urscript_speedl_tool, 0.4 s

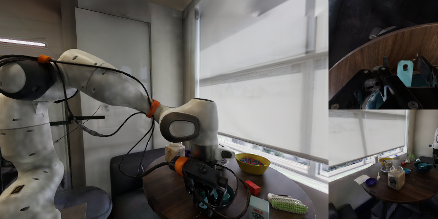R 120 344 426, 0 100 0, -73 0 69, 48. Camera 411, 0 6 100, 100 1 0

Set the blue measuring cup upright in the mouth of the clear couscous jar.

speedl(in_tool([0.001, 0.000, -0.001, 0.00, -0.01, 0.00]), a=5)
rq_move(232)
